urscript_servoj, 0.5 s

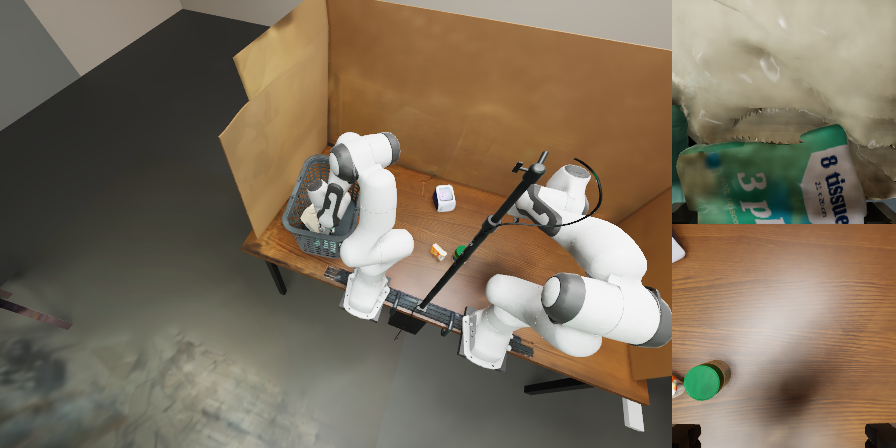R joints 0 -38 1 -158 -1 120 45, 331 -250 343, 0 -3 -100, 2 -100 3, 78. L joints 34 18 14 -155 -42 158 35, 216 512 62, 3 -24 -97, 99 14 0, 67. Camera -515 193 1300, 50 20 -84, 37 -93 0
servoj([0.0023, -0.6611, 0.0118, -2.7655, -0.0199, 2.1016, 0.7848]) # right
rq_move(1) # right
servoj([0.5901, 0.3060, 0.2362, -2.7062, -0.7285, 2.7563, 0.6037]) # left
rq_move(36) # left

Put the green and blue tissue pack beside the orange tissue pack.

servoj([0.5381, -0.1625, 0.3692, -2.7983, -0.1922, 2.4679, 0.1167]) # left
rq_move(52) # left
